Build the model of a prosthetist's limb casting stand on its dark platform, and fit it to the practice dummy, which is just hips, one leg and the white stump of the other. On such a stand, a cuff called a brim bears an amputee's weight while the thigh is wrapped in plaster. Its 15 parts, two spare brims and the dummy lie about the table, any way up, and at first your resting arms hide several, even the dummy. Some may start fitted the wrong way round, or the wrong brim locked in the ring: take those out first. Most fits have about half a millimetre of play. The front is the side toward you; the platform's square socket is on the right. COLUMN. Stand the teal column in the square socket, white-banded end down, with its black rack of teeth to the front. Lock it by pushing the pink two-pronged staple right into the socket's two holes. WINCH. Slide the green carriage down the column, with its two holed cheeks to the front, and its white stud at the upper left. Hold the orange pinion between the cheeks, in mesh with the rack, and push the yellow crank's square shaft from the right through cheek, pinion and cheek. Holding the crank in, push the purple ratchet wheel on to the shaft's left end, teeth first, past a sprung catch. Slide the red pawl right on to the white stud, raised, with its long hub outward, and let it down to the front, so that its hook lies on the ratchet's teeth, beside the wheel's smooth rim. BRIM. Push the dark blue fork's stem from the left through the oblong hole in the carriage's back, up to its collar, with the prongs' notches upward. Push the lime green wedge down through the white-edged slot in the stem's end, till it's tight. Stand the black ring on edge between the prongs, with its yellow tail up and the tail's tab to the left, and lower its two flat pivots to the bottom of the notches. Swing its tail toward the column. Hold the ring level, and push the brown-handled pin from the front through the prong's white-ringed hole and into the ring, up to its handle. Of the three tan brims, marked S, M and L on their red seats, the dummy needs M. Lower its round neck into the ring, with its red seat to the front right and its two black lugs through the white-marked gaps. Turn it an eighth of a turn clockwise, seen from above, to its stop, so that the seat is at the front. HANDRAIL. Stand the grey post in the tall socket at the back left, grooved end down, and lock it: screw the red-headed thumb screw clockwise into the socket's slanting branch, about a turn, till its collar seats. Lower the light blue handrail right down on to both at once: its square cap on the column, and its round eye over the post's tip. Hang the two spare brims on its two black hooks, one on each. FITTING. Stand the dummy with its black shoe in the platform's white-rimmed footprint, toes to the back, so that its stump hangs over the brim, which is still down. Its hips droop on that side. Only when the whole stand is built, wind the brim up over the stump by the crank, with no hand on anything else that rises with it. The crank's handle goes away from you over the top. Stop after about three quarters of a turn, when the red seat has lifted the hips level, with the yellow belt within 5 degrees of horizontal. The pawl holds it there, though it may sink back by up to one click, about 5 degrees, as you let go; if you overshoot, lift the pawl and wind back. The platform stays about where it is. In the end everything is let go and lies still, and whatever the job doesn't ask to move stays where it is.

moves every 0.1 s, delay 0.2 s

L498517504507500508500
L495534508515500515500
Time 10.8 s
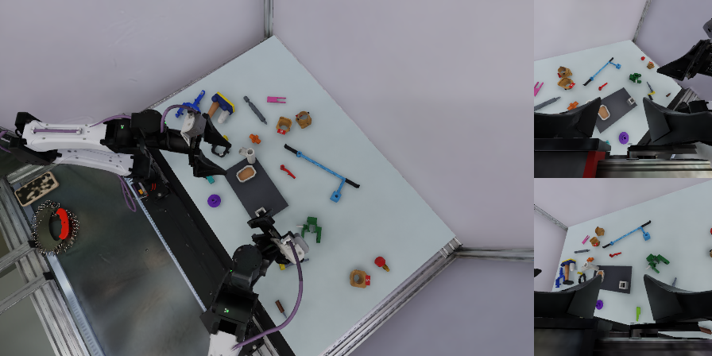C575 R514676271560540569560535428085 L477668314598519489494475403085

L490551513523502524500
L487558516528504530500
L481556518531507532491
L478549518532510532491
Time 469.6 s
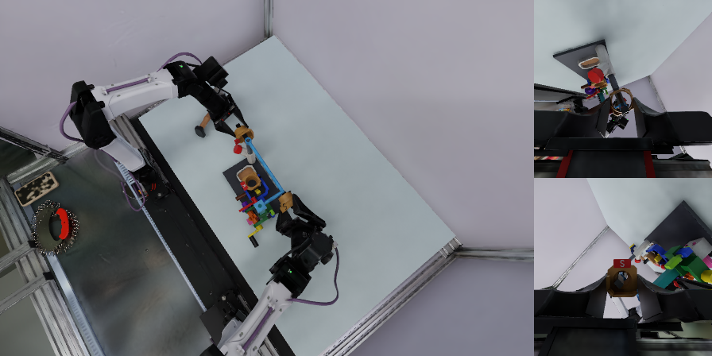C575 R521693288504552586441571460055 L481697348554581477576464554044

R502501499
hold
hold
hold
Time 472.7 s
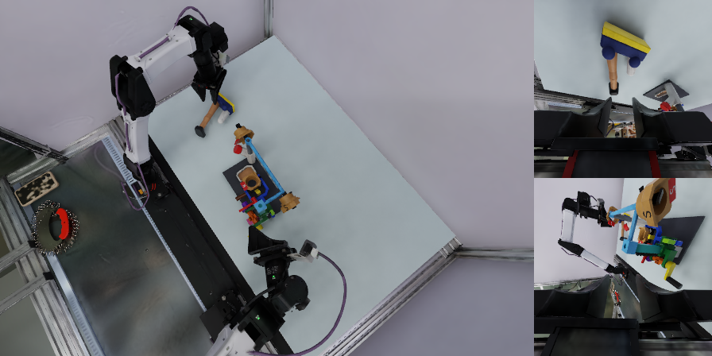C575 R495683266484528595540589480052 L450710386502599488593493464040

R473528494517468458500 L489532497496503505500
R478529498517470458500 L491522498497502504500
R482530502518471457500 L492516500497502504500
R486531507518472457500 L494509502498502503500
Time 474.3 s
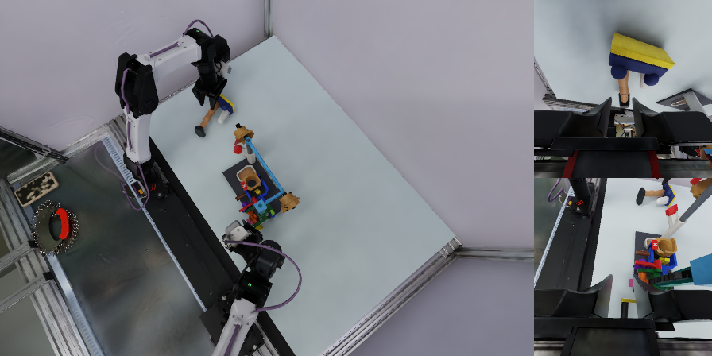C575 R478710272447538576578487561041 L446722387495599487590499456040

R498507498
R498507498
R497506498
R497506498
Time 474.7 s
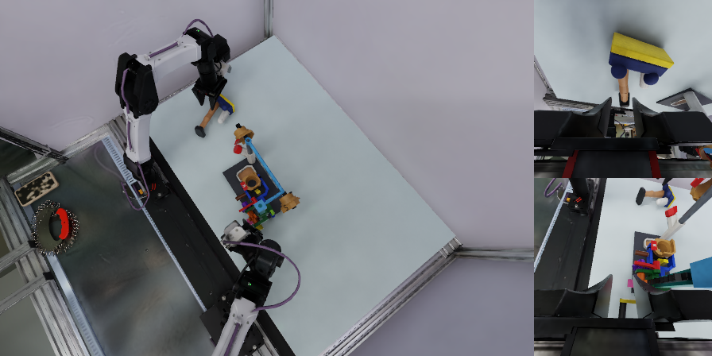C575 R478710273447538576577484562041 L446722387495599487590499456040

R498505498
R499504498
R500502499
hold
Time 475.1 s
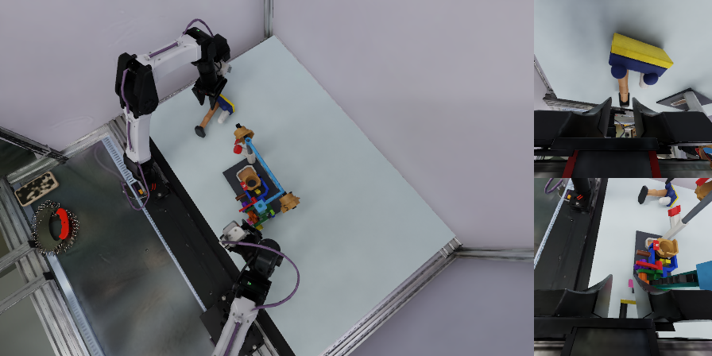C575 R478712272447539575576484563041 L446722387495599487590499456040

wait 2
L503507501501499499500
L506514502502498498500
L506521500502498498500
L504528497502498498500
L502530495
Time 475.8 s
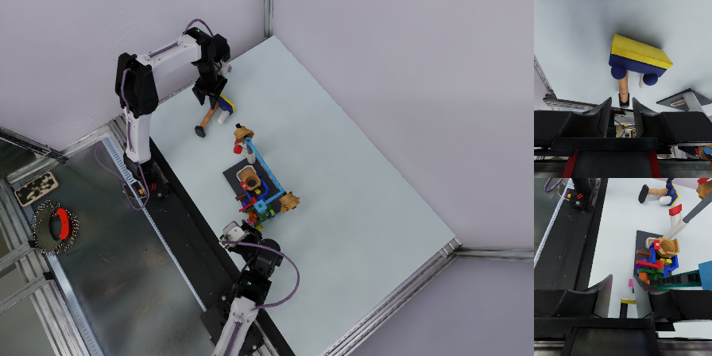C575 R478712272446539575576484563041 L446722387496599488590498456040

L502530495501499499500
L503524497
L503521497501499499500
L502517495
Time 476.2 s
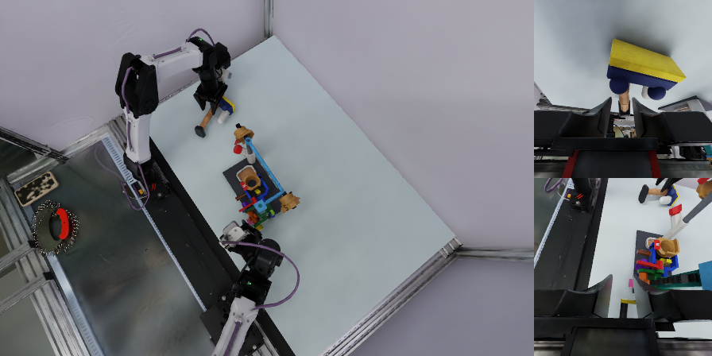C575 R478712272446539575576484563041 L445730386495599487590499457040

L501513494499499501500
L501511494
L501509494
L501509494
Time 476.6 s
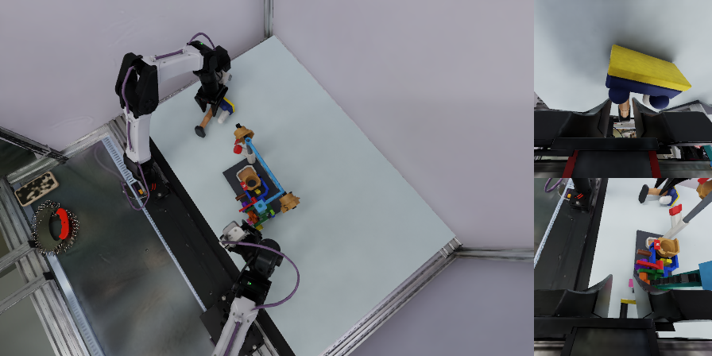C575 R478712272446540575576484563041 L445733386496599488590499457040

L501509494
L501509494
L501509494
L500508495
L500506496
L501503498
hold
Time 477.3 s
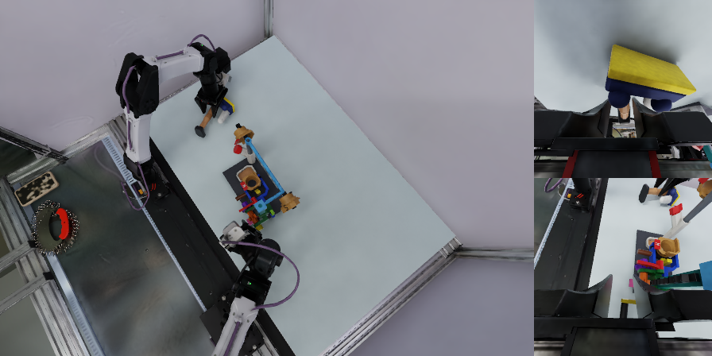C575 R478712272446540575576484563041 L445734385495599487591499458040

hold
hold
hold
hold
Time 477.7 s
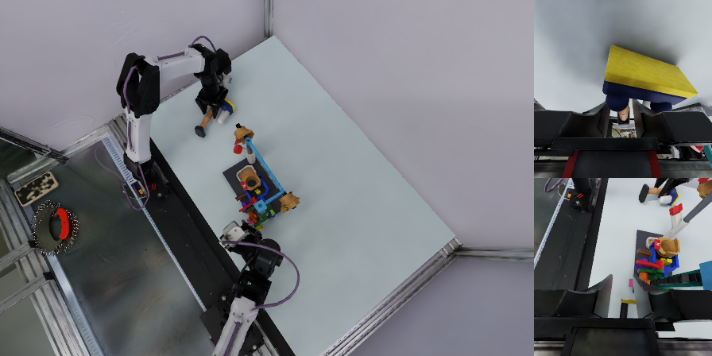C575 R478712272446540575576484563041 L445735385495599487591499458040

L499500500500501500460
L499500500500501500460
L499500500500501500474
L499500500500501500477
L499500500500501500477
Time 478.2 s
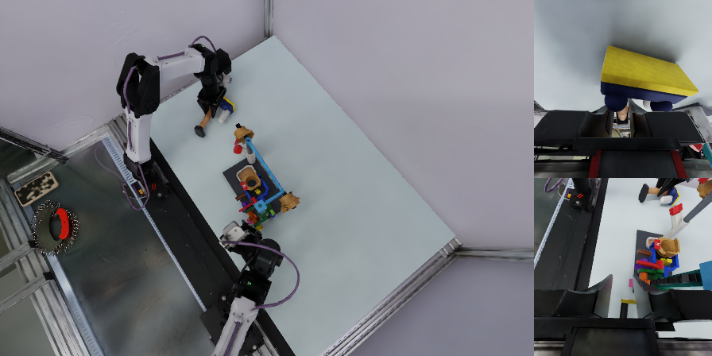C575 R478712272446540575576484563041 L445735385495599487591499459024

L499500500500501500477
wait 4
L499491500
L499482499
L499474500
L500466500
L500466500
L501469499
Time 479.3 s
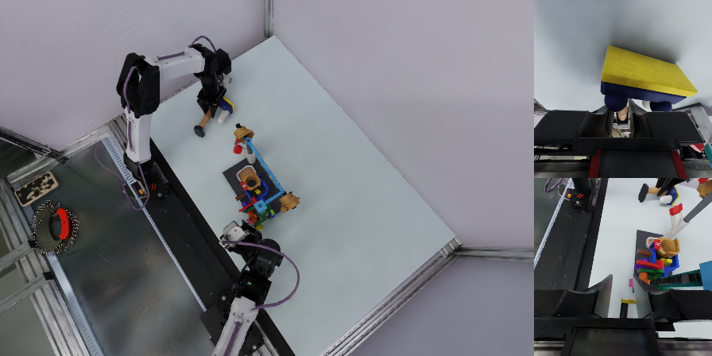C575 R478712272446540575576484563041 L445735385495599487591499457024

L499474497
L499475496
L500476497
L501476498
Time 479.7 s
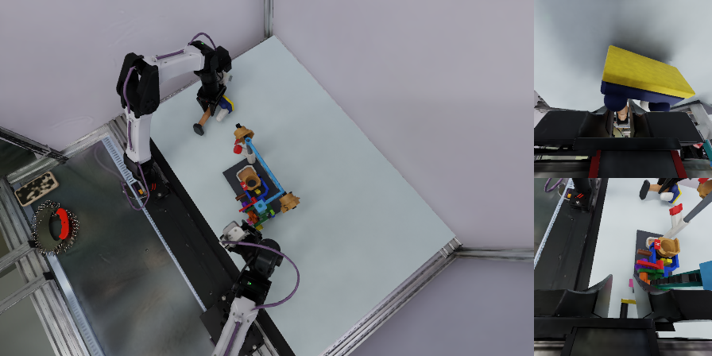C575 R478712272446540575576484563041 L445733385494599487590500457024

L501478498
L500482498
L499488497
L500496497
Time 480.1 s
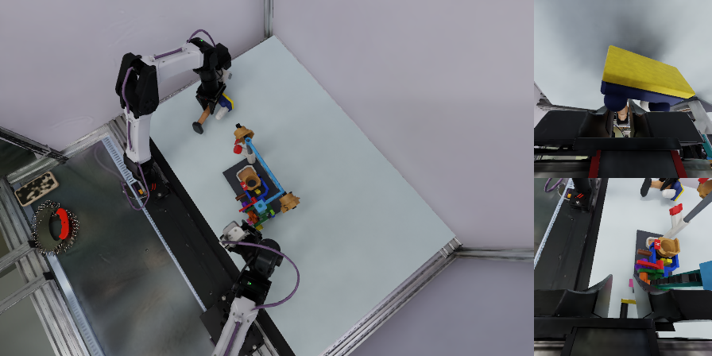C575 R478712272446540575576484563041 L445729386495599488590500457024

L501502498
L502504499
L502504500
L502504500
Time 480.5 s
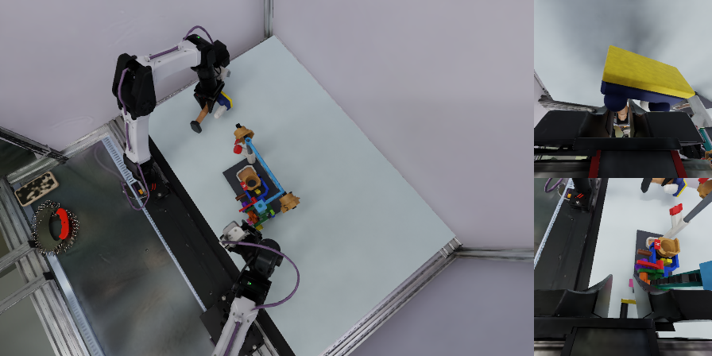C575 R478712272446540575576484563041 L445726385495599488590500457024

L502504500
L502504500
L502504500
L502504500
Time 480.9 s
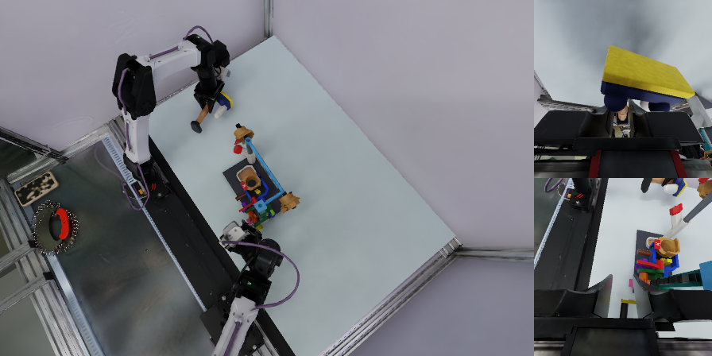C575 R478712272446540575576484563041 L445726385495599488591500458024

L502503500
L501503500
L500503500
L500503500
L500503499
L499503499
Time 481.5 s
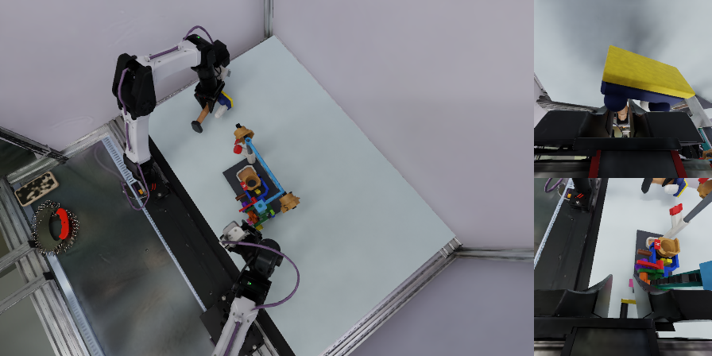C575 R478712272446540575576484563041 L445726385496599488591499458024

L499503499
L497487498
L495471496498500502490
L495450491509502498490
L495432485519504494490
L488428466531508489490
L483425454540511486490
L477443448544514484490
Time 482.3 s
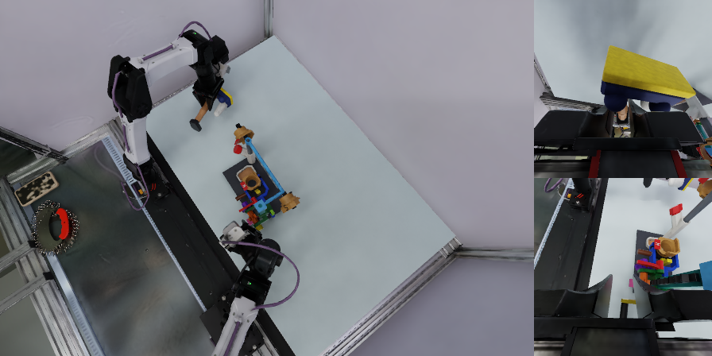C575 R478712272446540575576484563041 L446717382498600494589499455024

L477461452546515483490
L484484465545516482490
L493494475545516481490
L513493488544516476490
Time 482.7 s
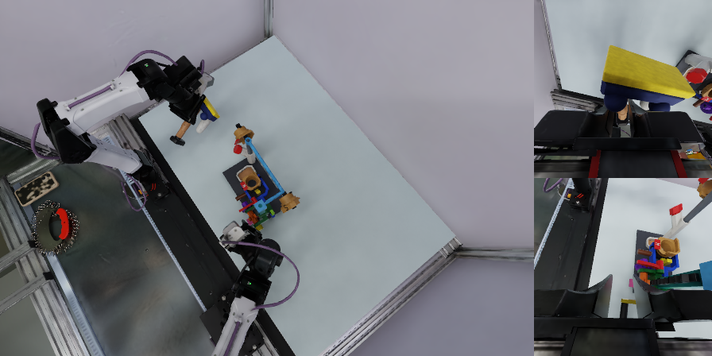C575 R478712272446540575576484563041 L437700358517595526578504438024

L529488495543516472490
L548478497539514467490
L560469495536512463490
L567460490530509461490
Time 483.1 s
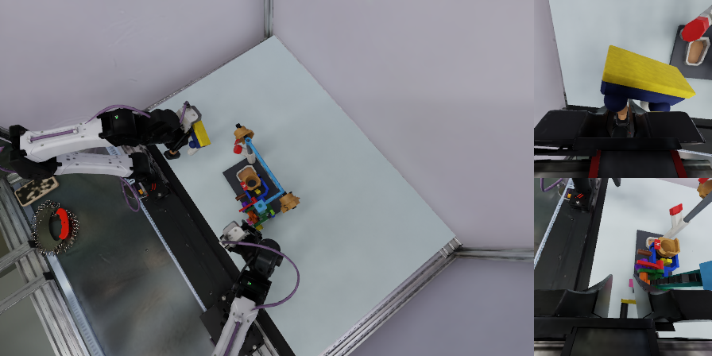C575 R478712272446540575576484563041 L434705344541579546559515421024

L568453486525506458490
L563449484519502458490
L558446482514499458490
L551447482509496459490
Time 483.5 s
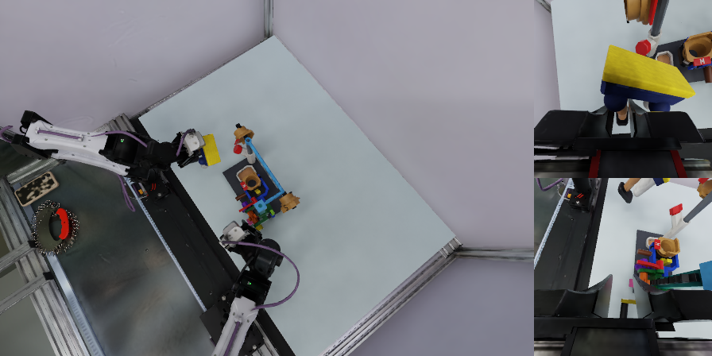C575 R478712272446540575576484563041 L448704335569556547542522412024

L545447481505494459490
L537449483501492459490
L531450485498491460490
L525453491494489461490
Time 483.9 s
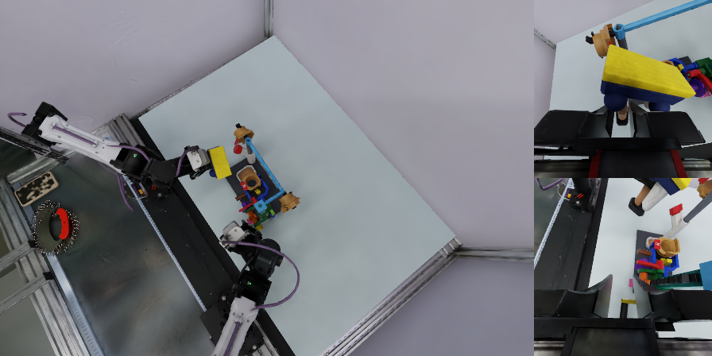C575 R478712272446540575576484563041 L461701325583535544538521410024

L520455495492488462490
L517462503490486465490
L515467509490485467490
L521476517491487472490
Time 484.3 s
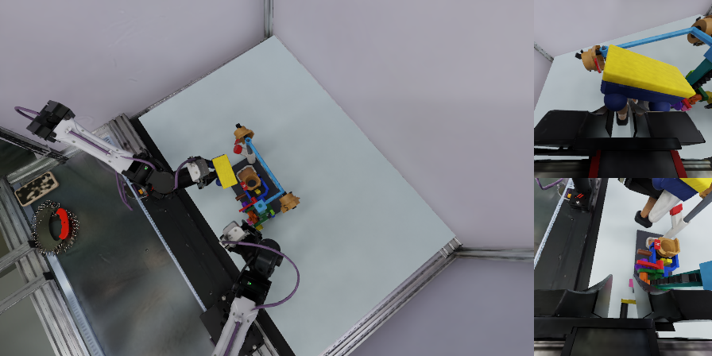C575 R478712272446540575576484563041 L468699318588518543541514410024

L527483522492489476490
L529488526493490480490
L529490523494492481490
L524488513495494482490
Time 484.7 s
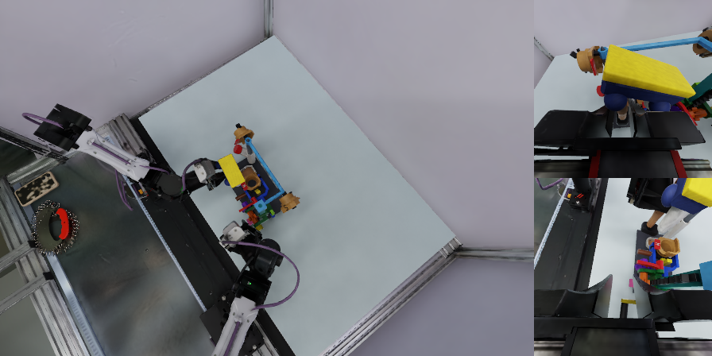C575 R478712272446540575576484563041 L474704321586512549548509413024

L520485506495495481490
L515484501496496483490
L512489498497497488490
L508488500497497490490
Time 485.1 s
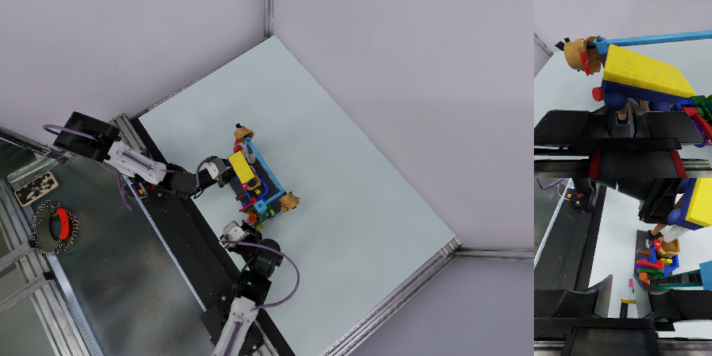C575 R478712272446540575576484563041 L480710324585510552552507415024

L505488501497497491490
L503488502497497492490
L503488502497497492490
L502488502498497492490
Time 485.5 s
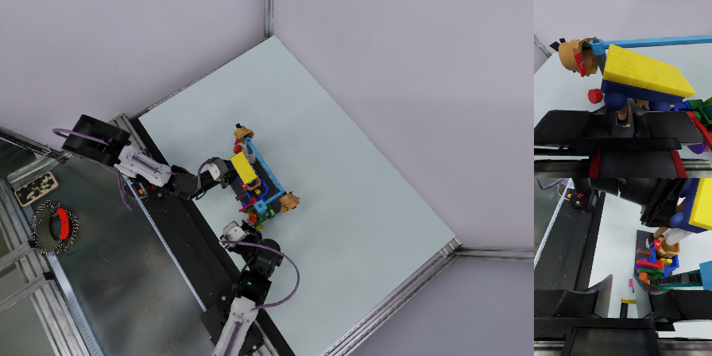C575 R478712272446540575576484563041 L481710323585507553552505415024

L502488503498497493490
L502488503498497493490
L502488502498498494490
L502488501498498494490
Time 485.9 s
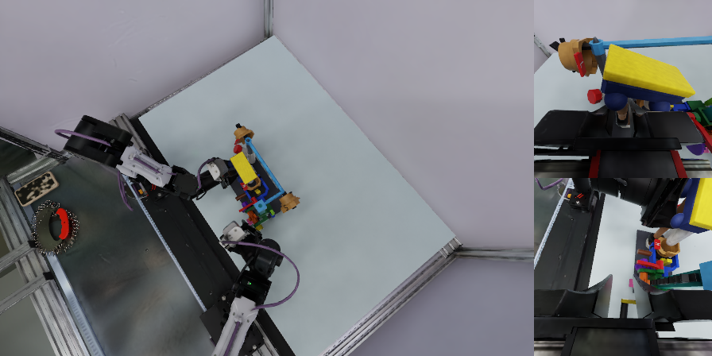C575 R478712272446540575576484563041 L482710323585507553553505415024

L502488501498498494490
L502489501498498494490
L502489501498499494490
L502490500498499495490
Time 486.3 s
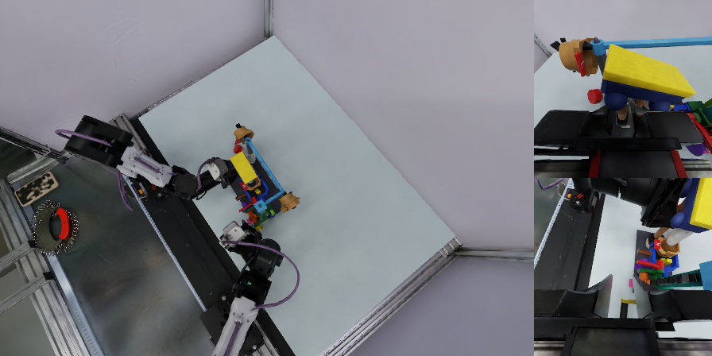C575 R478712272446540575576484563041 L482710324584506554553504416024

L502492500499500497490
L501495499
L501496499
L501497499
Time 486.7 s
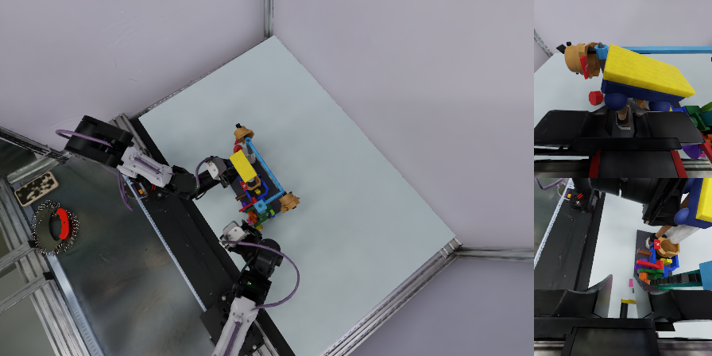C575 R478712272446540575576484563041 L482708324584504555555501416024

L501497499
L501497500
L500498499
hold
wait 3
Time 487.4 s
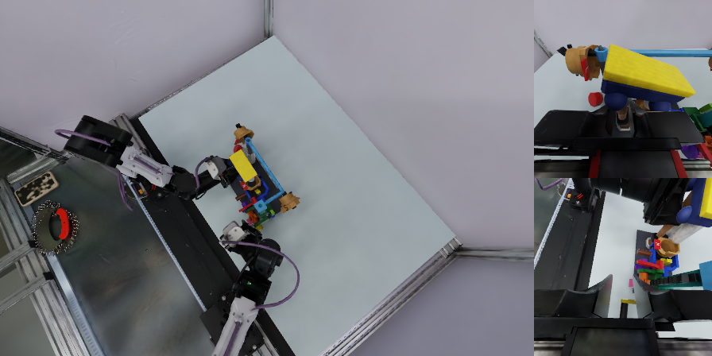C575 R478712272446540575576484563041 L482707324584503555555500416024

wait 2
L500501500500500500490
L500501499
L501502498499501499490
L501502498
L501504497
L502505496499502498490
L502507496
L501509496
L500510497
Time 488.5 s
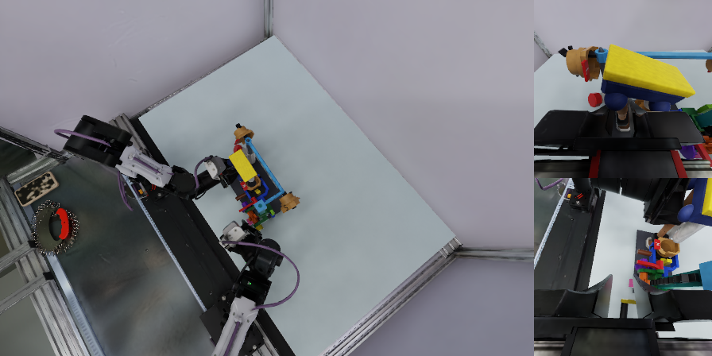C575 R478712272446540575576484563041 L483706323584502554554499416024

L500510497
L499509499
L499510499501501502490
L498510499
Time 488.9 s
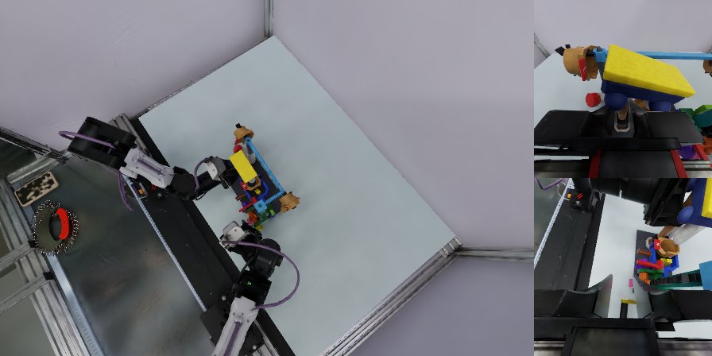C575 R478712272446540575576484563041 L483707323584501554554497416024

L498509499
L498509499
L498509499
L498509500
L498507500
L498505500
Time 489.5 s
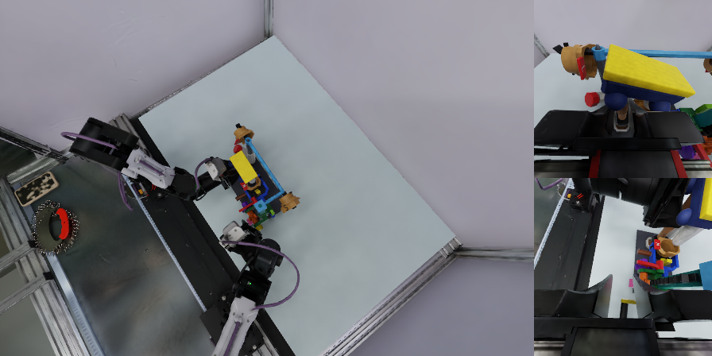C575 R478712272446540575576484563041 L483708323584501554554498416024

L499502500
hold
hold
hold
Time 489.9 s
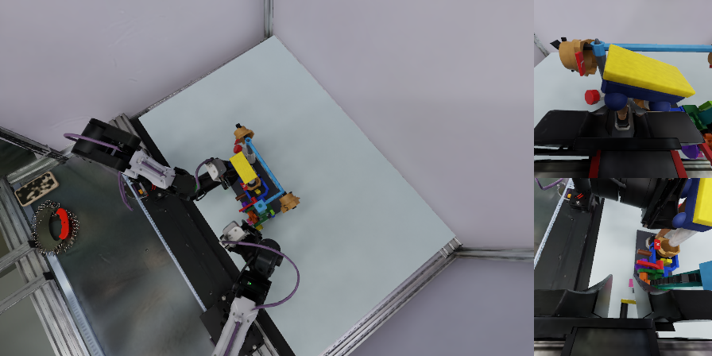C575 R478712272446540575576484563041 L483709323584502554554499416024

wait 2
L498500500
L497499499
L498500499
L499499498
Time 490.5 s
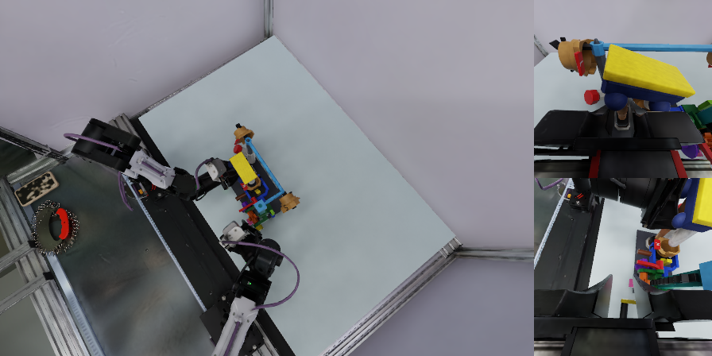C575 R478712272446540575576484563041 L483709323585502553553499415024

L500499499
hold
L500500501
L500501501
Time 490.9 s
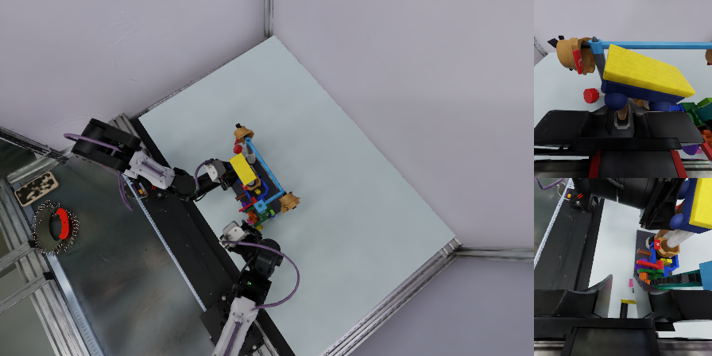C575 R478712272446540575576484563041 L482710322585502552552499415024

L499502501
L499503501
L499503501
L499503501
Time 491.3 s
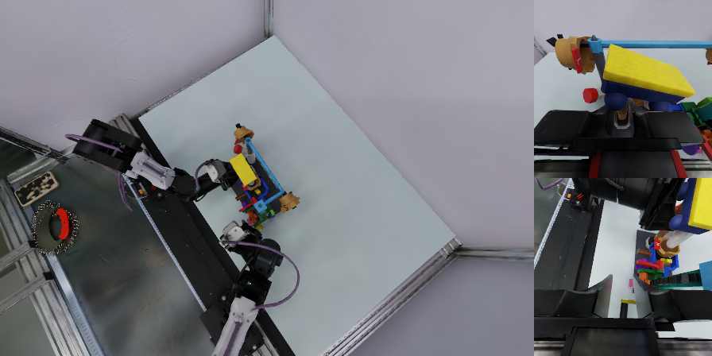C575 R478712272446540575576484563041 L482710322585502552552499415024

L499504501
L499504501
L499505501
L499505501
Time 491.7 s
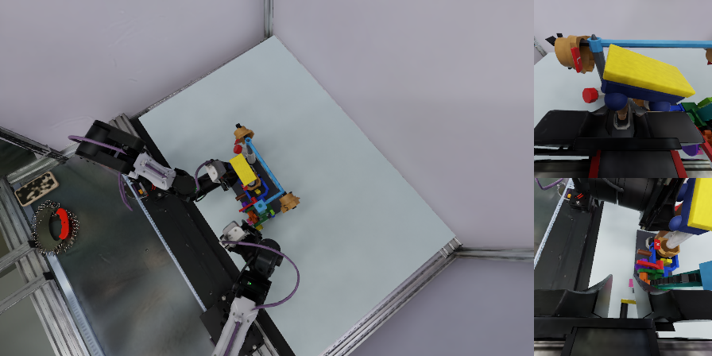C575 R478712272446540575576484563041 L483711322585502552552499415024

L499505501
L498505501
L498504501
L498502501
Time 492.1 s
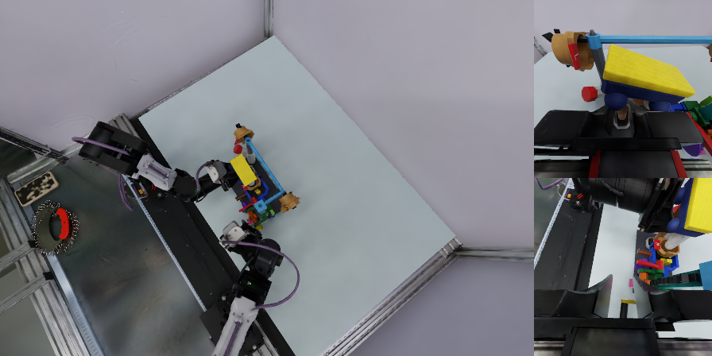C575 R478712272446540575576484563041 L483712322585502552552500415024

L499502501
L499502501
L499501501
L499501501
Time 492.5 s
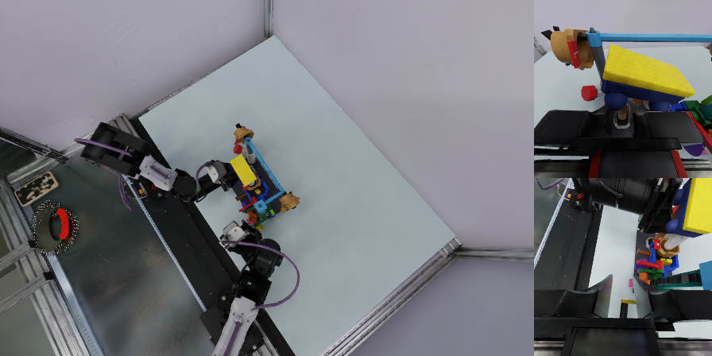C575 R478712272446540575576484563041 L482713322585502552552499415024

hold
L499501501
L499502501
L499503501
L499503500
L499503500
L500504500
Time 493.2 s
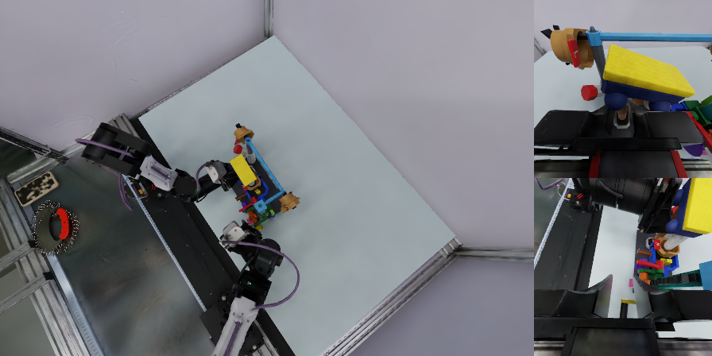C575 R478712272446540575576484563041 L482713322585502553553499415024

L500504500
L500505500
L500505500
L500504500
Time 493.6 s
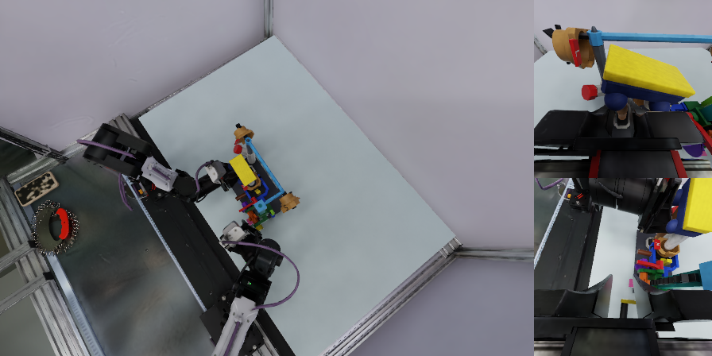C575 R478712272446540575576484563041 L482713322585501553553498415024

L500505500
L500505500
L500505500
L500504500
L500504500
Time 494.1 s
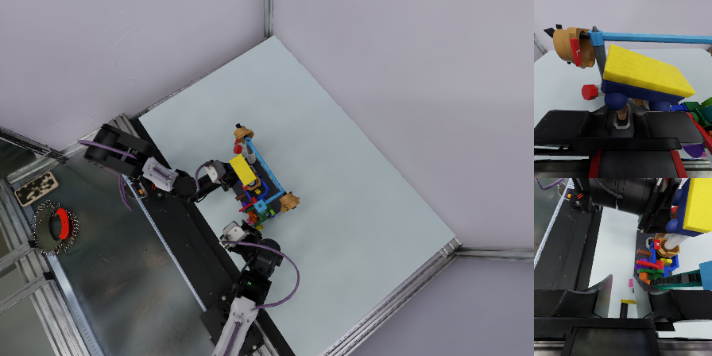C575 R478712272446540575576484563041 L482713322584501554554498416024

L500504500
L500504499
L500504499
L500504499
L500504500
L500504499
L500504499
L500504499
L500504500
L500504499
L500504499
L500503499
L500500500500500500490
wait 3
L500495504
L501491507
L501491506500499500514
L500492506500499500513
L499491506500498499512
L500488506500497497500
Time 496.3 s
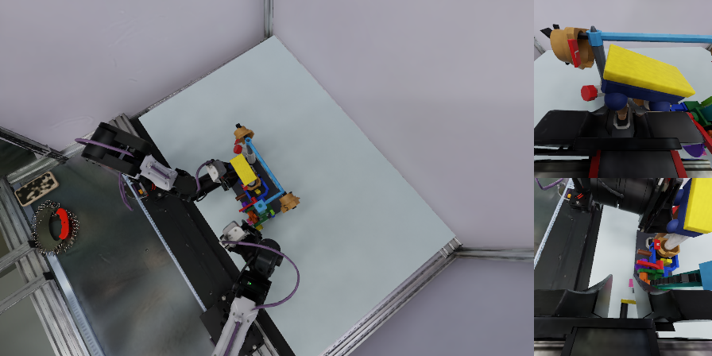C575 R478712272446540575576484563041 L483713322585503552552499415029

L500485507500496495500
L500483507499496494500
L500483507499496494500
L500484506499497494500
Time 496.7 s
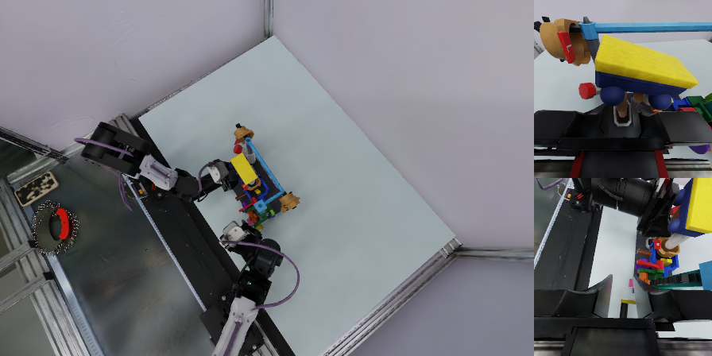C575 R478712272446540575576484563041 L482715322586505551551501414036

L500489504500497496500
R500499486495498505500 L489499496501496498500
R501499472490496510500 L479507490501495500500
R507493464488499513500 L469510482501497503500
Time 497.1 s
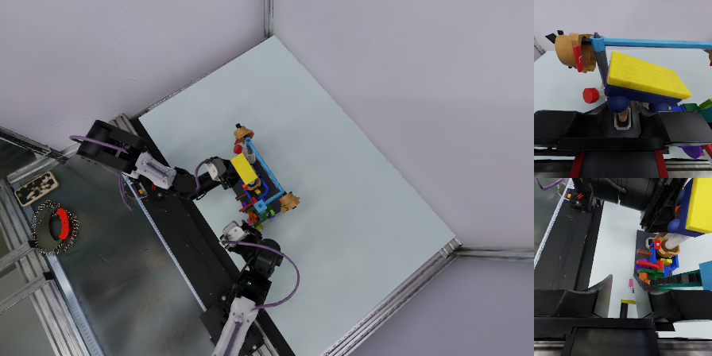C575 R477712272446540574576485563041 L483711323585501553553497415036

R512487462489502513500 L462514480503498506500
R514485460489505511500 L464513484503498510500
R516486459489508510500 L468510488504499512500
R526494457490510504500 L474508495502497513500
